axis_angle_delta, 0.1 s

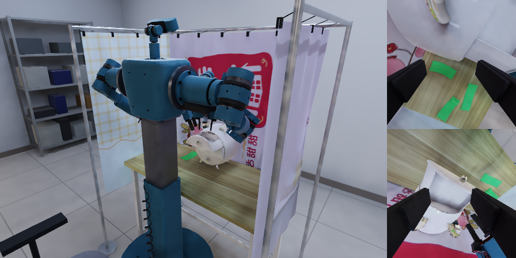R 304 -44 307, 14 15 -98, -51 86 6, 57. L 422 137 240, 14 -31 -94, -90 -43 1, 71. Camera -692 -782 750, 72 60 -34, 64 -77 0

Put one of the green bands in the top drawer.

right position: 0.8 -0.5 0.5; rotation: -0.32 -0.28 0.91 3.2; gripper: 5.7
left position: -0.7 0.6 -1.1; rotation: 0.47 0.26 0.84 2.9; gripper: 7.2
